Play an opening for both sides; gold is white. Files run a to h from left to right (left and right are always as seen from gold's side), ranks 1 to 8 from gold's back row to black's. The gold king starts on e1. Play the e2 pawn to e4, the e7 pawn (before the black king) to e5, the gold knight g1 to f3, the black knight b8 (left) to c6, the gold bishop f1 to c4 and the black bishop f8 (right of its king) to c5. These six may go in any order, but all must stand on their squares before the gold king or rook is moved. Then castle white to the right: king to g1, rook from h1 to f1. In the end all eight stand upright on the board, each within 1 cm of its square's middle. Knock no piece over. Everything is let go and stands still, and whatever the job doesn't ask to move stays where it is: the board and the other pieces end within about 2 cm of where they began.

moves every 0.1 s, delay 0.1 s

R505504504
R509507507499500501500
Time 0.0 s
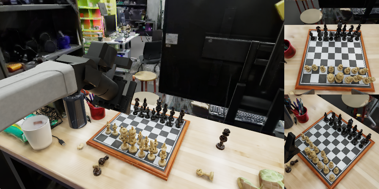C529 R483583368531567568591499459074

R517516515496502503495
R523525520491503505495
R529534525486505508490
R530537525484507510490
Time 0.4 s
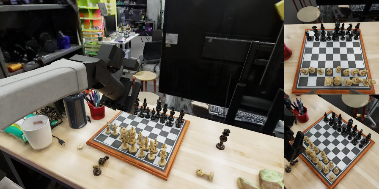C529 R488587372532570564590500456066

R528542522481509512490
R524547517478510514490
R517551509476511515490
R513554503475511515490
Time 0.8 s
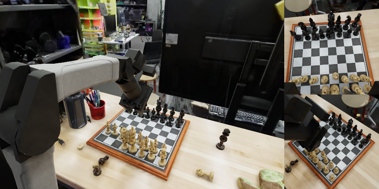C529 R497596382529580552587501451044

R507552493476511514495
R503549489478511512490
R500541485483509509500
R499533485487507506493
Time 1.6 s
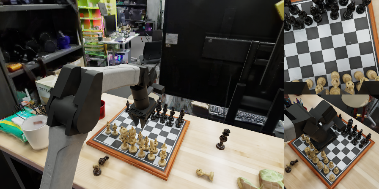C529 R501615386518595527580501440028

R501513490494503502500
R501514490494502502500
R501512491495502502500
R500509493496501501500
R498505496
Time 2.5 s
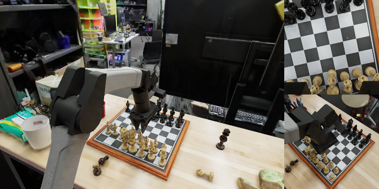C529 R501618383518596521579499438028

hold
R498506502
R498513503
R499519504
R502521507
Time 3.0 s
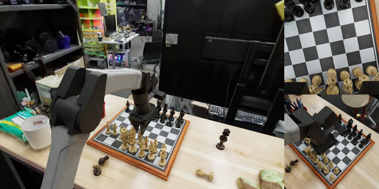C529 R501620382517597520579499438028

R503518509
R504514510503500499500
R504508510504500498500
R504503510504500498500
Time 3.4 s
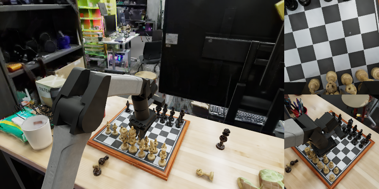C529 R501627381516597518578499438028

R503501509504500498500
R503499508503500499500
R502499507
R502499506
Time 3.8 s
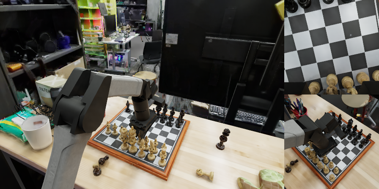C529 R501628382517597519578499438028

R502499506
R502498506
R501498505
R501498504
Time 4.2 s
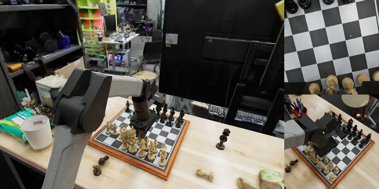C529 R501628383517597520578499438028

R501497503
R500498503
R500498502
R500498502
R500498502
R500498501
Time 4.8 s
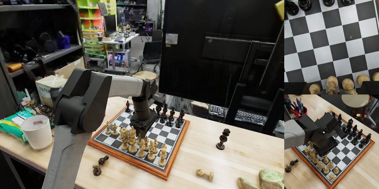C529 R502628383517596521578499438028

R499499501
hold
hold
R499501499500500500495
R499501499500500500495
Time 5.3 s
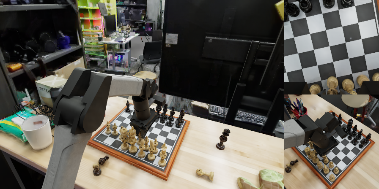C529 R502627384518596521578500438027

R499501499500500500490
R499501499500500500490
R499501499500500500495
R499501499500500500491
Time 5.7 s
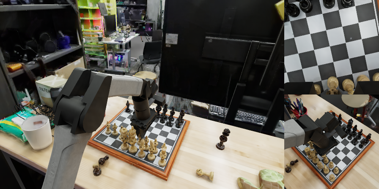C529 R502627384518596521578500438019

R500501499500500500495
R500501499500500500495
R500500499500500500495
R500501499500500500505
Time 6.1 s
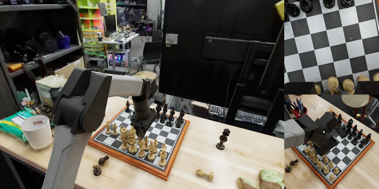C529 R502627384518596522578500438018

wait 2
R499490500
R499480500501500499500
R500474505500499500500
R501468510499498500500
R505467521500496500500
R506478526499495500500
R505496524496494502500
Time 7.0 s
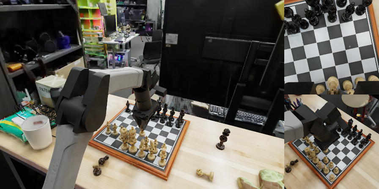C529 R504618390520595526579501438018

R504507521493494503500
R503514516493494503500
R502516513494494503500
R498513504496494502500
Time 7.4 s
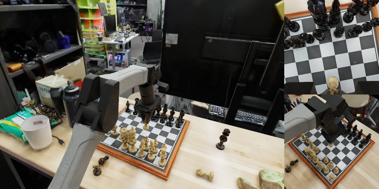C529 R508620400519595525581500441018

R497508500498495501500
R497505498499496500500
R498503499500497500500
R499502501501497500500
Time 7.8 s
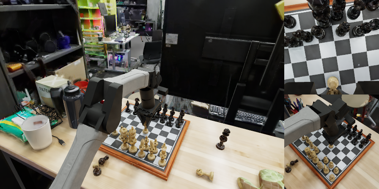C529 R508625400516596522582499443018

R499503503501497500500
R499502502
R499500502
R499500502
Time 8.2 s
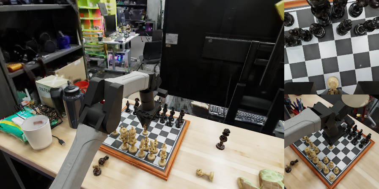C529 R507627399516596522582499443018

R499500502
R499500502
R499500502
R499500502
R499500502
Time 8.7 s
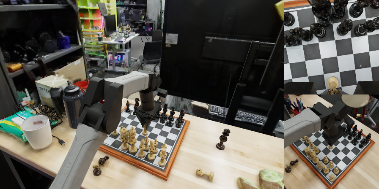C529 R507627399516596522583499444018

R499500502
hold
hold
hold
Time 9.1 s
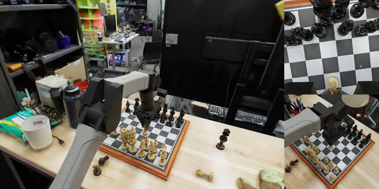C529 R507627400516596522583499445018

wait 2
R500500501500500500521
R500500501500500500521
R500499500500500500514
R501500496
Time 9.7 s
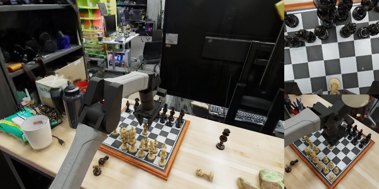C529 R507627401515596524584500446040

R502500495
R502500494
R502499495
R506498498
R509496502499500499500
R513493513504498497500
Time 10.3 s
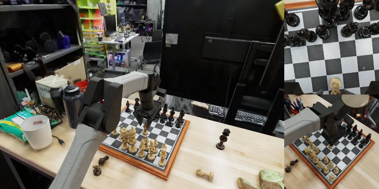C529 R507627401515596524584501446039

R515491521509495495500
R516483528515492493500
R519473537521490490500
R518477543524488489495
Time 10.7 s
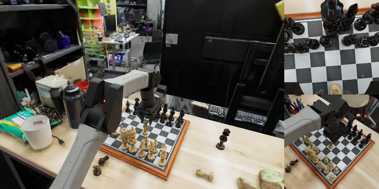C529 R509625406517594531587501450039

R517480545525487489495
R516482546524487489492
R515483547523488489495
R513482541519491491500
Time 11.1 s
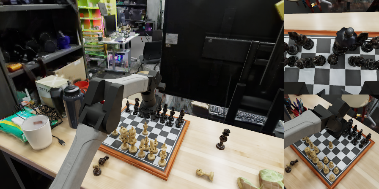C529 R513627416519586548592502460027

R510485534515493493500
R507488523510496496500
R505492516507497497500
R505494511505498498500
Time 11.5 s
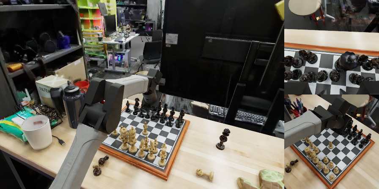C529 R515624423521578559594501465026

R504496509504499498500
R504497508503499499500
R503498507
R503498506
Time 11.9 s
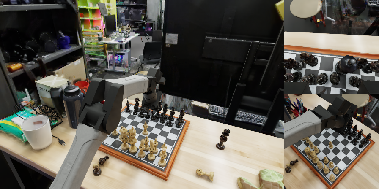C529 R516624424521577560594501466026

R501499504
R501499502
hold
hold
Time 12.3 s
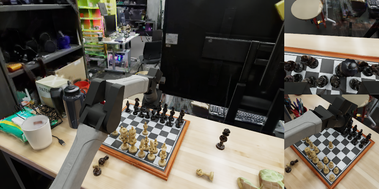C529 R516623426521576562594501467026

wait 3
R505504502
R509507504
R509510507
R508512505
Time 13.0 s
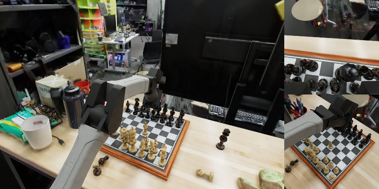C529 R517623427521575563595501467026

R506510502
R503508498
R501504495497501501500
R501503494
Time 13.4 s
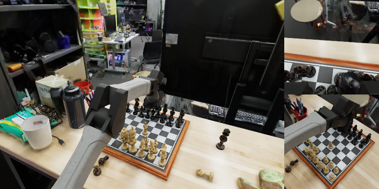C529 R519626431521574564595500468026

R500502494
R500503493
R500504493497501501500
R500504494
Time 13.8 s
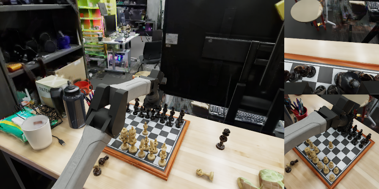C529 R519626431521574563595500468026

R501503495
R502502496
R502501497
R502500499
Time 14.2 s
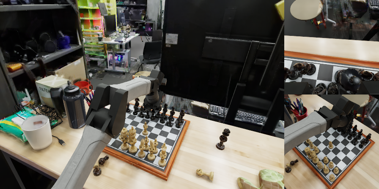C529 R518627430521576562595501468026

hold
hold
hold
R500500501501500500495
R500500501501500500495
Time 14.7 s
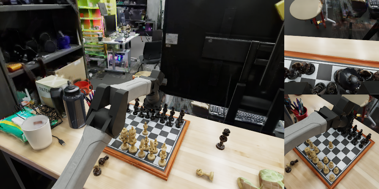C529 R519627429521576562594501467025

R500500501501500500490
R500500500500500500490
R500500500500500500495
R500500500500500500491
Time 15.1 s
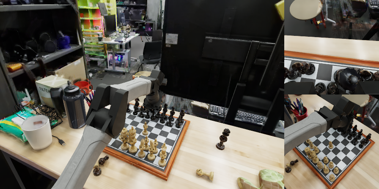C529 R519627429521576562594501467019

R500500500500500500495
R500500500500500500495
R500500500500500500495
R500500500500500500505
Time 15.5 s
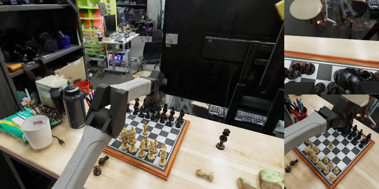C529 R519627429521576562594501467019

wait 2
R501486499502500499500
R501471498503500499500
R501461495503501499500
R502451493504502498500
R500448483504503498500
R498448475505503497500
R493456466505504497500
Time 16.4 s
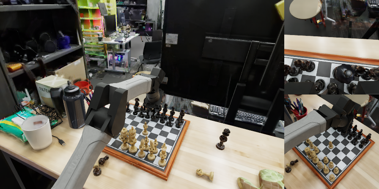C529 R518623426520577560594501467019

R493466466506505497500
R493478471507506497500
R494485477507506497500
R495490485507506497500
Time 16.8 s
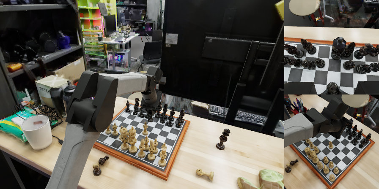C529 R514619412522578558593501463019

R497491492507505496500
R501492501508504496500
R502494507507503497500
R502493510507502497500
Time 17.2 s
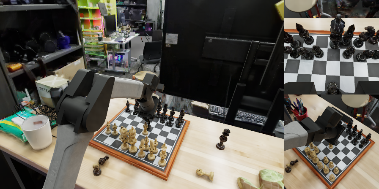C529 R512624407524578557592501460019

R502493510506502498500
R501500507503502499500
R499506504
R499507503
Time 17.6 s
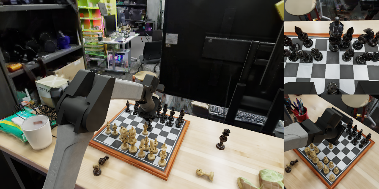C529 R513624408526576560591500459019

R498508502
R498505502
R499503503
R499502503
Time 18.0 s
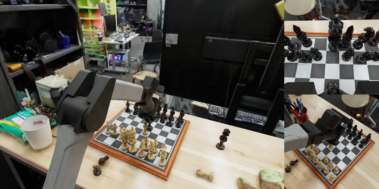C529 R513626408527576560591500459019

R499503502
R498503502
R499502501
hold
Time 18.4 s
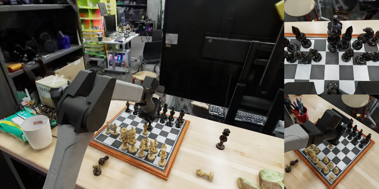C529 R513626409527575560591500458019

hold
hold
hold
R499500500499499500521
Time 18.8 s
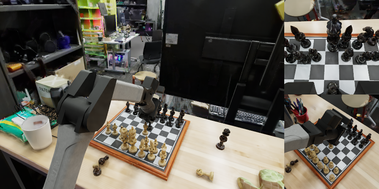C529 R513626409528575560590501457019

R499500500499499500521
R499500500500499500514
hold
hold
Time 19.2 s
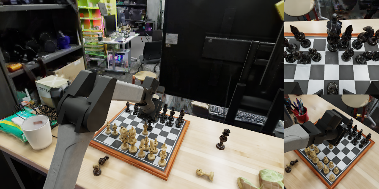C529 R513627409528575560590501457039

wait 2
R502492506
R505484512
R505474521502500499500
R504466526504500498500
R491461527507500497500
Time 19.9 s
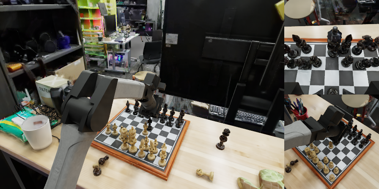C529 R515622413528574561591500458039

R480460527508501497500
R465470526510502497500
R457472527512503496500
R457483530513504495500
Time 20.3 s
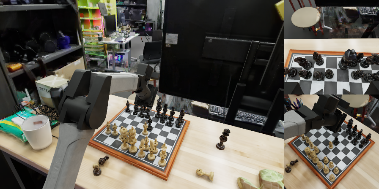C529 R509615422529570566592500460039

R461491531514505495500
R476499534514506495500
R489507535513506496500
R506511532510506497500
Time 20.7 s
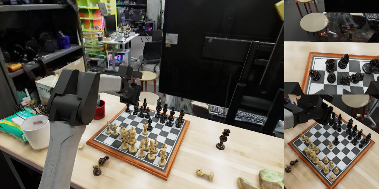C529 R491617432530562572592499462039

R517516526506506498500
R519505517505505499500
R517490512506504499500
R514481509507504499500
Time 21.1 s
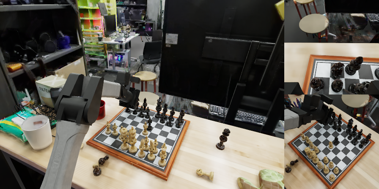C529 R490627438532561572592499460039

R513479508507504499500
R512482507506503499500
R511484505505503499500
R510486504504503499500
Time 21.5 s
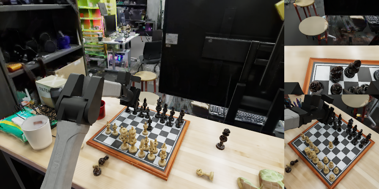C529 R492625439533560573591499460039

R508490503503502499500
R503494501
R500497500
R498499500
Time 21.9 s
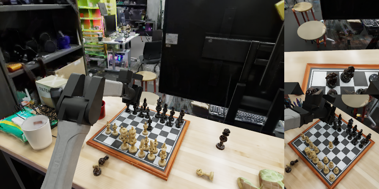C529 R495622441536556574590500457039

R498499500
R498499500
R498499500
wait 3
R502502505
R505505511
R506510515
R506521515
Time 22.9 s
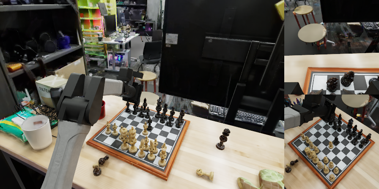C529 R495618443536553577590500457039

R505532507494500502500
R503535501493500502500
R502531496493500502500
R502524495494500502500
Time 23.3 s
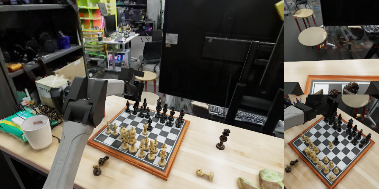C529 R497620448536552577590501457039

R502520496495500502500
R502520496495500502500
R502520496495500502500
R501521495495500502500
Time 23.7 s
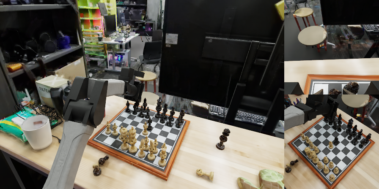C529 R497621448536553577590500457039

R500516495496499501500
R499508498
hold
hold
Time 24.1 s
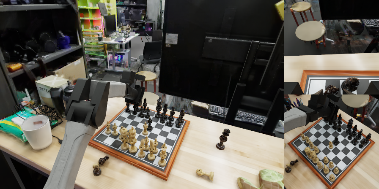C529 R498626446536557574590500456039

hold
R499499500501500500495
R499499500500500500495
R499499500500500500490
R499499500500500500490
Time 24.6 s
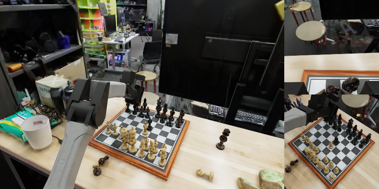C529 R497626446536557574590500457031

R499499500500500500490
R499499500500500500490
R499499500500500500495
R500499500500500500490
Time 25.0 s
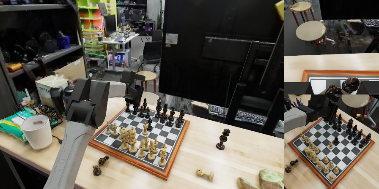C529 R497626446536557574590500457023

R500499500500500500495
R499499500500500500495
R499500500500500500495
R500500500500500500505
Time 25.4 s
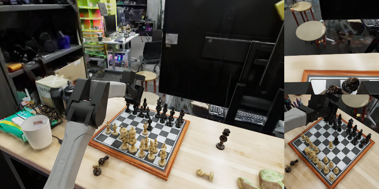C529 R497626446536557574590500457022

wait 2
R500491501
R501482503
R498469507
R494457512
R493451513
R491457509
